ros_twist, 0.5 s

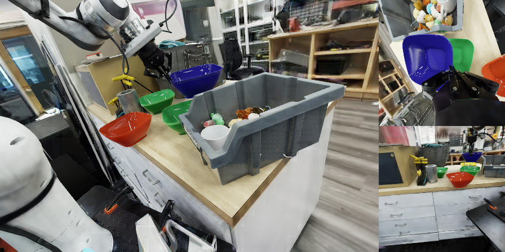R 514 -1 217, 25 -29 -92, -60 71 -38, 3. Camera -20 -419 357, 72 52 -46, 47 -85 -22

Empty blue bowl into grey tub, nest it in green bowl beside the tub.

twist: {linear: {x: -0.002, y: 0.003, z: -0.002}, angular: {x: 0.00, y: 0.00, z: 0.00}}
gripper: {position: 0.000}
